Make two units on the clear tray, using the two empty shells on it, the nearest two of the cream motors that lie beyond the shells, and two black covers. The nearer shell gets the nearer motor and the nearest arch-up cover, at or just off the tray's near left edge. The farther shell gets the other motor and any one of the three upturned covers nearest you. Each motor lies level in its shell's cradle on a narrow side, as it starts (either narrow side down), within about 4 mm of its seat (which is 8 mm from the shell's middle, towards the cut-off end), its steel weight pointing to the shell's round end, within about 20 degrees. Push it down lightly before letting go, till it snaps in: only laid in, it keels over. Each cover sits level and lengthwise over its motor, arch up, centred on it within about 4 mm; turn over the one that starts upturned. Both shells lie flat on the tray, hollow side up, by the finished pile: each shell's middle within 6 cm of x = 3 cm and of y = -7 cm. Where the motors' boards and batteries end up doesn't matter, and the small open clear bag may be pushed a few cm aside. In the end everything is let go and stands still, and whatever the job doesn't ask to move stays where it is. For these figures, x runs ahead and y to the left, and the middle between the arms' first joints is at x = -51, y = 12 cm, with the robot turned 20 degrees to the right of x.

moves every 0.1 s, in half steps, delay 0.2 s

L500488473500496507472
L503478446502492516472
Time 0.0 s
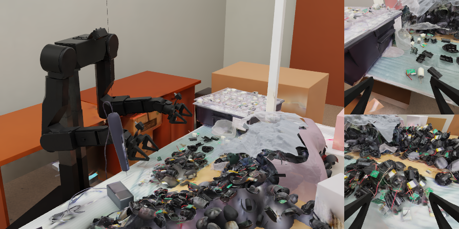C521 R482685620588535468467498406100e364683650 L523687732589536471468502405099e413684778

L506458422497494512485
L511448416496494508500
L508462425499492513500
L504472423498496514500e548498443
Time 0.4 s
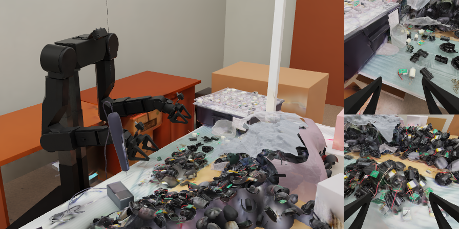C521 R482685620588535468467498406100e364683650 L523685723585548479475502403070e417685769

L506478419497494512500e553494447
L507492424503494515500
L503500422500496517500
L502498414499496516500
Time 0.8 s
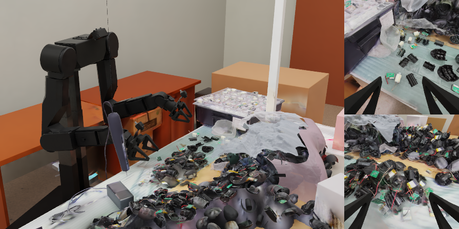C521 R482685620588535468467498406100e364683650 L524681710580557485481501402071e425685757

L505500418503492518500e560482450
L503502419500494517500e569478463
L509500417505500514500
Re500500500 L505510459504496509500e538484478
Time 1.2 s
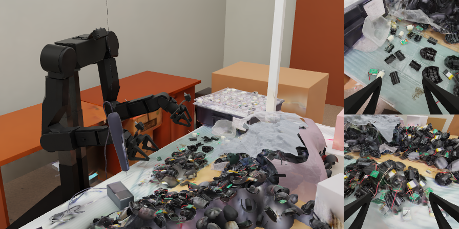C521 R482685620588535468467498406100e364683650 L523680694574567488486497401071e433682746

L498512440499498513500
Re500500500 L499508461504500509500e539484489
L505504459503496508500e545478480
Re500500500 L505500472e539484496
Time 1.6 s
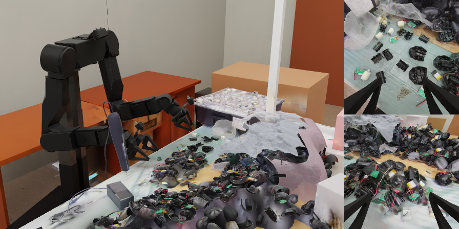C521 R482685620588535468467498406100e364683650 L524683687568573492491498400071e441679741

Re500500500 L506504491e531488509
L504516475504498509500
Re500500500 L509514479505496506500e535482490
L506514457503496510500
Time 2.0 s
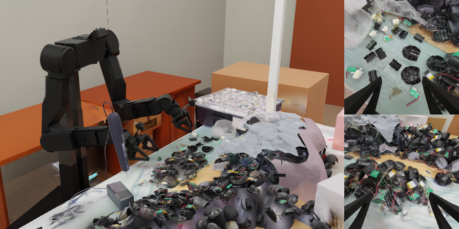C521 R482685620588535468467498406100e364683650 L524684683566575494493499400071e447676739

Re500500500 L501508467504500505500e532480487
L502514464503498508500
L501510470505500506500
L503522483502498506500
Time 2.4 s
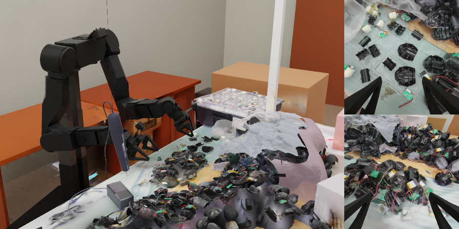C521 R482685620588535468467498406100e364683650 L524686677562578496495499400071e452673736

L499526488e520490503
L498532497e522492514
L509520506508502497500
L511512509
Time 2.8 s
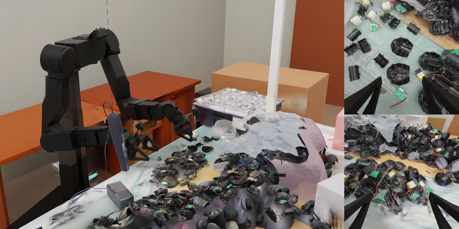C521 R482685620588535468467498406100e364683650 L523691673559580495495498400071e454671734

L505512504
L505514504e522490514
L504518505e526490516
L513506511506502495500
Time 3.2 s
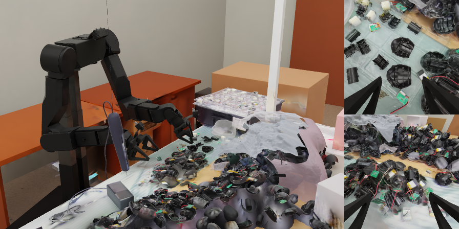C521 R482685620588535468467498406100e364683650 L523694673558581495496496400071e456671736

L510504507
L507506503
L504506502e516490506
L502504503e516490506
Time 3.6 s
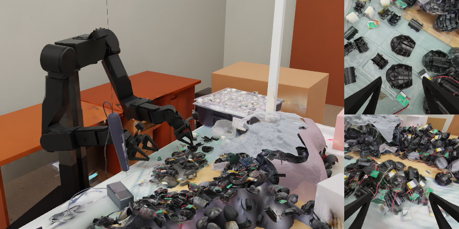C521 R482685620588535468467498406100e364683650 L524695674560580496495498400071e458670737

L510496507505500496500
L510498507
L509498506
L506500505
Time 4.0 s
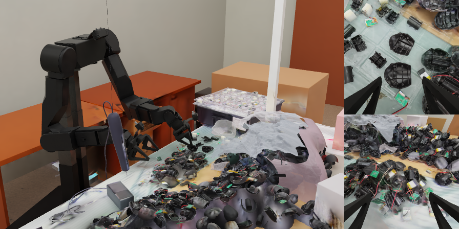C521 R482685620588535468467498406100e364683650 L523696673559580496495498400071e459669738

L505498504
hold
hold
hold
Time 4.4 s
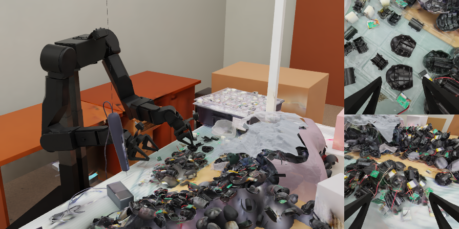C521 R482685620588535468467498406100e364683650 L524695674560580497495499400071e459669738

L502512506
L504522509
L498532511
L497526510
L492528506e506498508
L489532505e507498510
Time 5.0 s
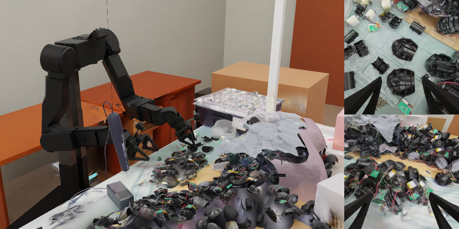C521 R482685620588535468467498406100e364683650 L527697675562578497495500400071e460669738

L497518507
L496514501
L495516496
L493516497
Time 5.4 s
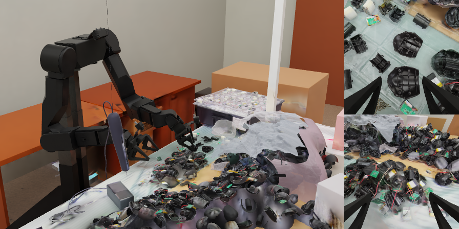C521 R482685620588535468467498406100e364683650 L526701676561579497496500400071e461669740

L490516497
L491514494e508494501
L491512494e510494500
hold
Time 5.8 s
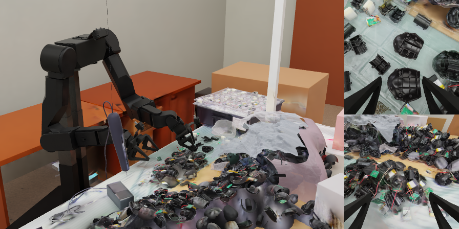C521 R482685620588535468467498406100e364683650 L525703676559580496496498400071e461669740

L503496500500498497481
L500498500502498499481
L495504496500500503490
L498504497498500501494
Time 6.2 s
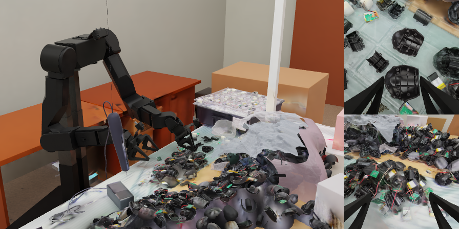C521 R482685620588535468467498406100e364683650 L525703676561579498496500400060e462668740

L498502497498500501494
L494502499498500501494
L497502500500500500504
L496502498
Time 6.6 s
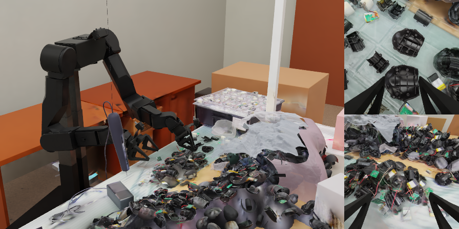C521 R482685620588535468467498406100e364683650 L526703676561579498496500400058e462668740

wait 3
L504482495
L510462490
L513446488500508497500
L521430488498516494500
L519446496499528491500
L515474507500534493500e529490558
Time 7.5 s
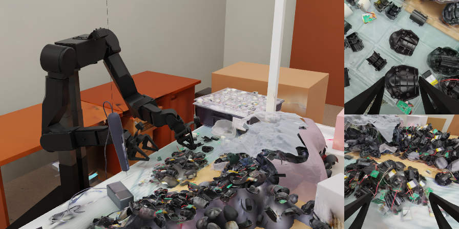C521 R482685620588535468467498406100e364683650 L525697673557582494491499400058e465666742

L505492511500534497500e523494562
L505488511501536494500
L502486506498536497500
L502490506499534496500
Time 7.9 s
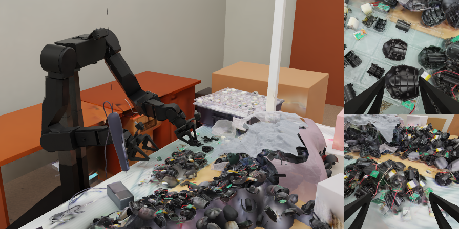C521 R482685620588535468467498406100e364683650 L526694673555581478465499406058e470664751

L501492509502534496500
L500494507500536497500
L506490508499536496500
L511486512501534494500
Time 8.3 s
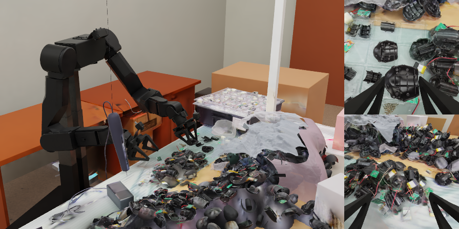C521 R482685620588535468467498406100e364683650 L524695672546581463440498420058e472663760

L510486510501534494500
L507490507502534496500
L507494510502534496500
L511496512502532496500
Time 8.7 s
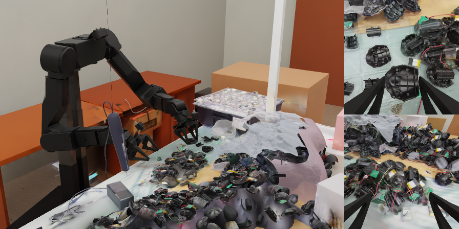C521 R482685620588535468467498406100e364683650 L523693672535580451421498439058e476658768

L513502518503532498500
L513502515503532498500
L516502516505530496500
L513502515503532498500
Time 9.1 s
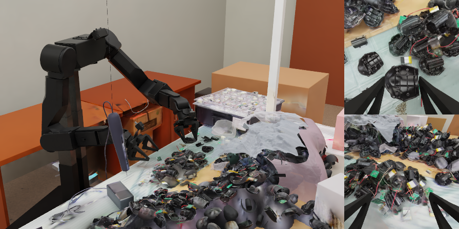C521 R482685620588535468467498406100e364683650 L522692671521579442407498463058e481653771

L513504515503532498500
L517506517506530498500e524468495
L516506516504530499500e523468488
L514504509502530499500
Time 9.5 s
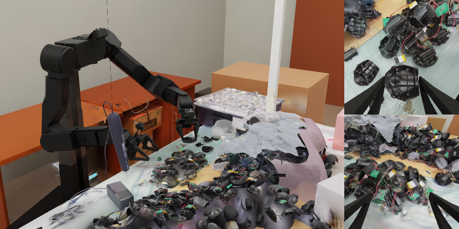C521 R482685620588535468467498406100e364683650 L520692672505579439400500491058e486646772

L513504508503532498500
L511504505503532498500
L510506500504532499500
L506506498504534499500
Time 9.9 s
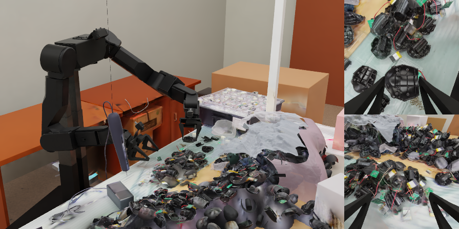C521 R482685620588535468467498406100e364683650 L520692674490578439401500516058e491639768

L512520499503518498500
L512530499
L504536505
L497534502
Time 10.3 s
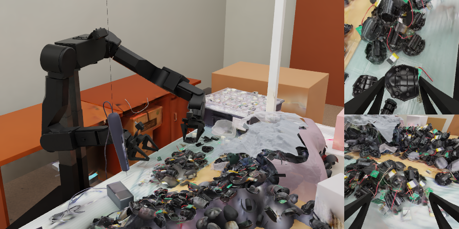C521 R482685620588535468467498406100e364683650 L522694673482578441405501531058e494633761

L493530497
L492528499
L493528500
L493526500
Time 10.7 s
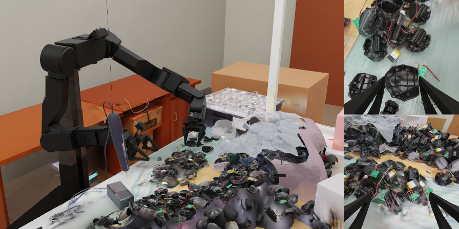C521 R482685620588535468467498406100e364683650 L522698673482579441405501531058e494634760

L493524500
L492522499
L493518500
L493514500
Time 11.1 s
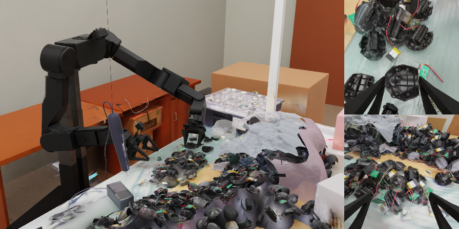C521 R482685620588535468467498406100e364683650 L522701674482579441405501531058e494634758

L492512499
L492512499
L492512499
L493510500
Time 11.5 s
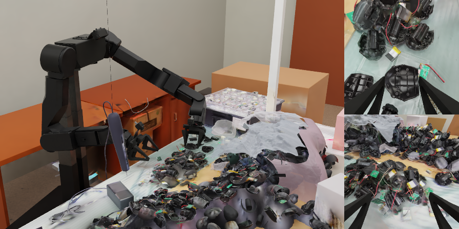C521 R482685620588535468467498406100e364683650 L522702674482579441405501531058e494634758

L494508502
L495508504
L494508502
L495508504
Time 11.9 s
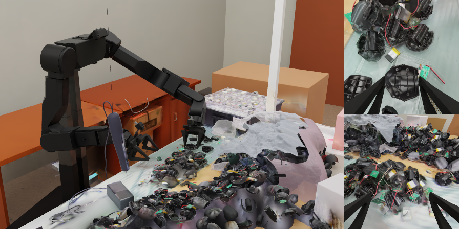C521 R482685620588535468467498406100e364683650 L522702673482579441405501531058e494634758

L495504504
L494500502
L496500501501500502516
L497502502500500503516
L498498501498500501511
L506492498
L506490498
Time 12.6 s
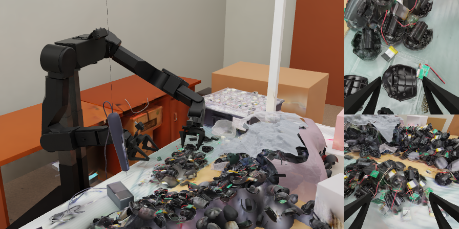C521 R482685620588535468467498406100e364683650 L521703674481579442405500531073e494635758

L506490498
L506492498
L513474493
L517456490
L526438484499490498500
L532422479496482498500
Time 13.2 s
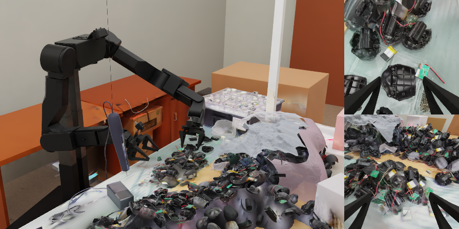C521 R482685620588535468467498406100e364683650 L521702674480580443405498531073e494635758

L524440485495476496500
L523464501498466497500
L509482509498464501500
L496492508500466503500
